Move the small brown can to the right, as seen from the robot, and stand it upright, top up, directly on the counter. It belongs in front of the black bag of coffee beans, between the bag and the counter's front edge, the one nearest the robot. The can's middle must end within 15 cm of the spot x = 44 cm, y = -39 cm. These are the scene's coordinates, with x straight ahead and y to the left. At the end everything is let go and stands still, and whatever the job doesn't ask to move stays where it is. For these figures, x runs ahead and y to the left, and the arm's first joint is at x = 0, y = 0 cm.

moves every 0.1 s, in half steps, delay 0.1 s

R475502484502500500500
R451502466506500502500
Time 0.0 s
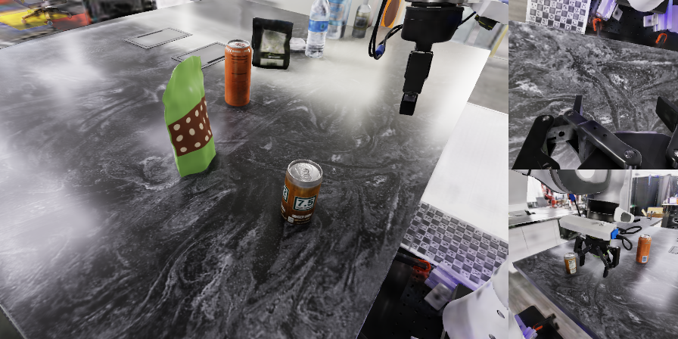C540 R572572379507598483454488412089e639489294

R445502462506500502500
R429502454508502503500
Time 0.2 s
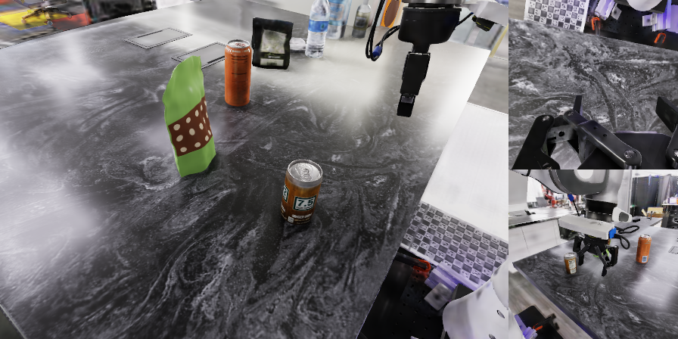C540 R569572377508598483455488412089e638489294

R424502450510504505500
R418502445510504507500
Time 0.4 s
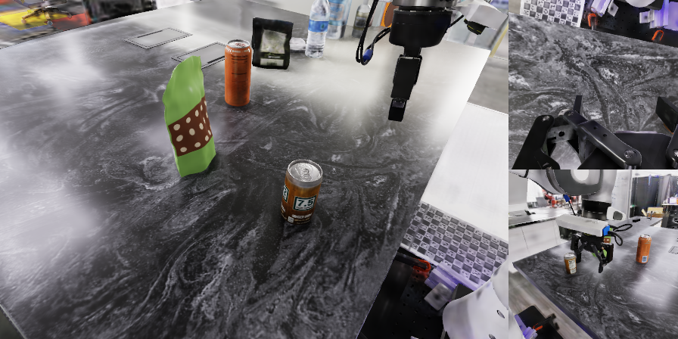C540 R564572374508598484455490411089e638489294

R435502455510504507500
R435500453508504507500
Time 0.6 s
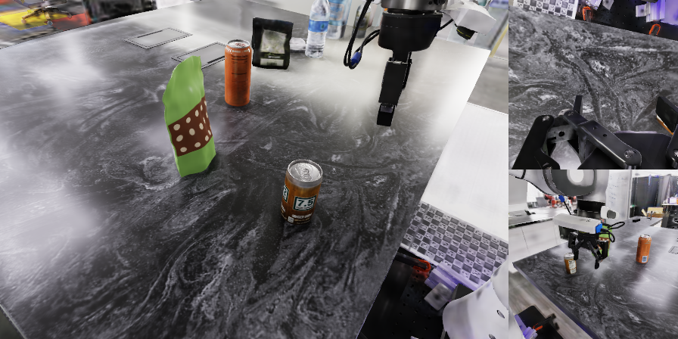C540 R559572370508599486455491411089e638489294

R432500451508504507500
R422500444510504507500
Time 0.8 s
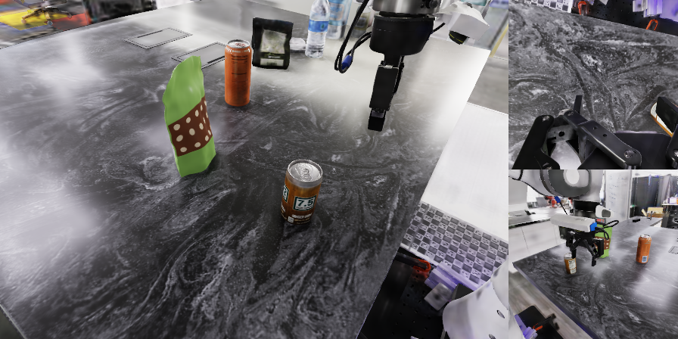C540 R555573368507599487456492411089e638489294

R437500455508504507500
R435502453508504505500
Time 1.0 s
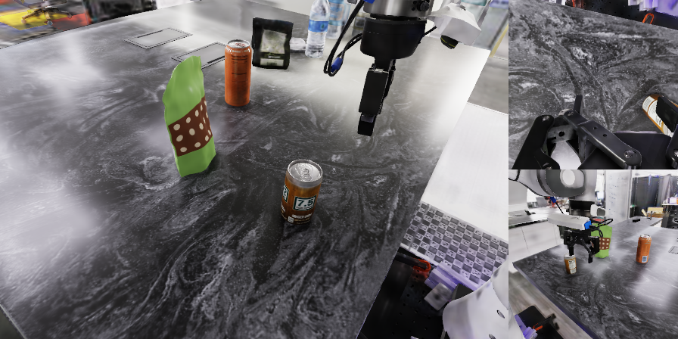C540 R549572364506599489456493411089e638489294

R432504452508506507500
R420506448508506507500
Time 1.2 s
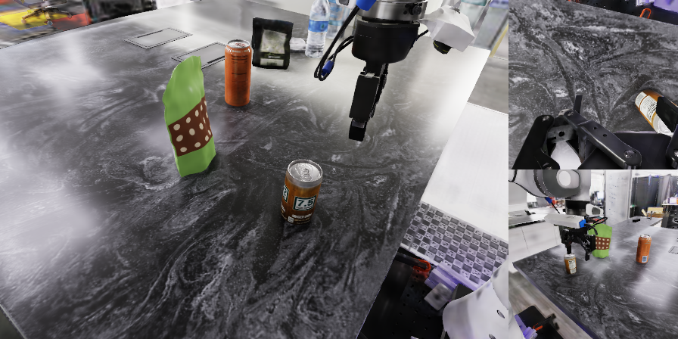C540 R545572360505599491456494411089e638489294

R435506457506504504500
R435508459506504502500
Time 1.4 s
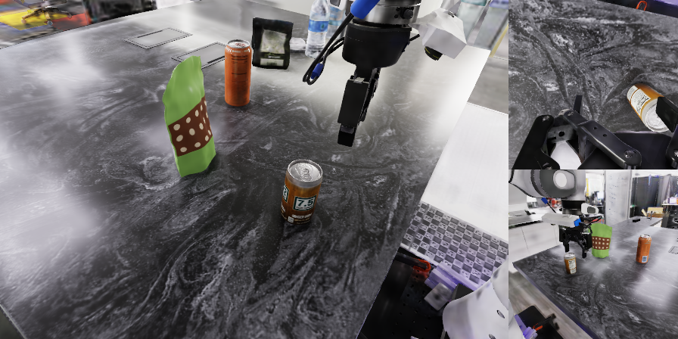C540 R540573357504600493455495411089e637488294

R437510463506504502500
R435508463504504504500
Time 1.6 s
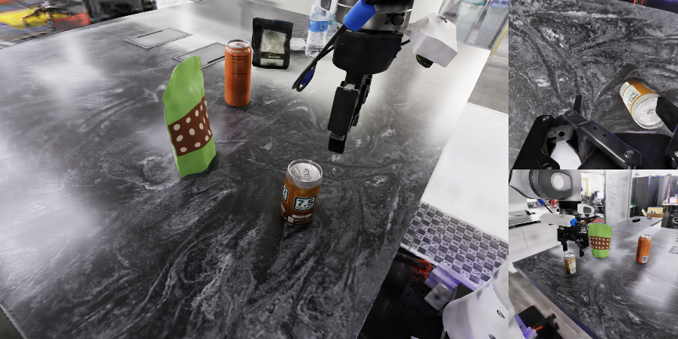C540 R536573354504600494455497411089e636488295

R439506465504504504500
R446502472
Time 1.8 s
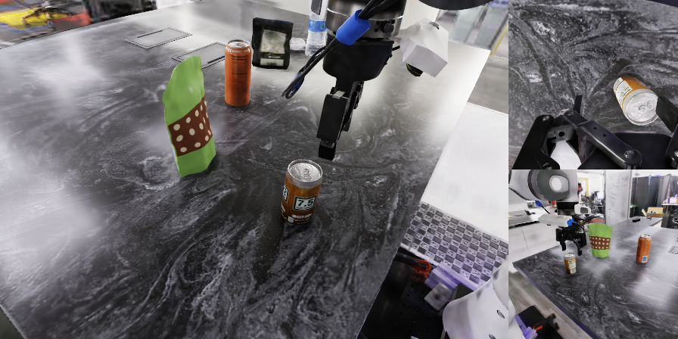C540 R532574351503600496455498411089e635487295

R457498481
R463496485502504502500
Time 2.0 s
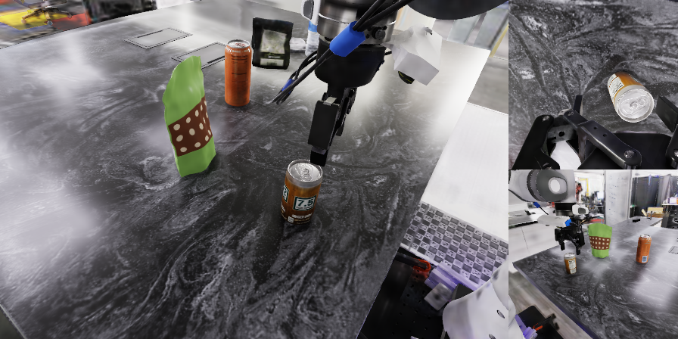C540 R529575349503600497455498411089e634487296

R465496487
R467498485504504502500
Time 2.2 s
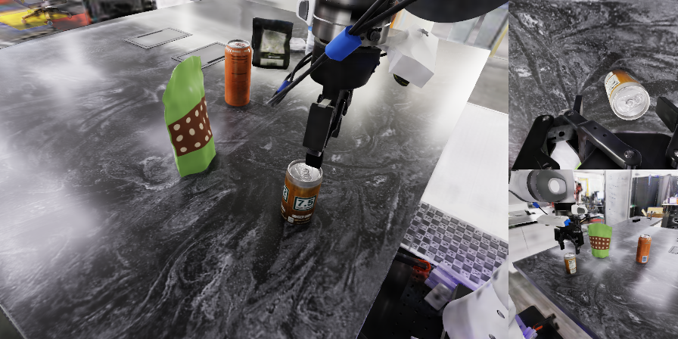C540 R527575348503600497455499411089e633487296

R467498485504504502500
R467498485504504504500
